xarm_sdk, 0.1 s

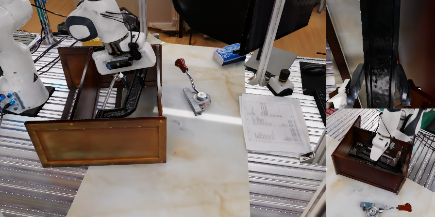R 441 0 140, 26 1 -97, 96 5 26, 45. Camera 695 -801 782, -14 73 -67, 98 19 0
arm.set_servo_cartesian([440.8, 0.4, 139.7, 164.9, 0.2, 93.2])
arm.set_gripper_position(485)

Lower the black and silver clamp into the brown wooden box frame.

arm.set_servo_cartesian([432.9, 1.1, 102.0, 165.3, 0.7, 93.8])
arm.set_gripper_position(8)
